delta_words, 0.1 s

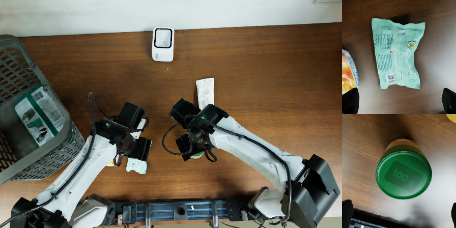R 73 778 177, 0 100 -1, 90 0 43, 93. L -140 803 171, 7 100 4, 97 -6 -22, 82. Camera 906, -2 94 35, 100 2 0

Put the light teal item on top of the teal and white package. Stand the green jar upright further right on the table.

R close 1 L left 2 down 14 near 8 tipnear 1 ccw 1 tipleft 1 close 1
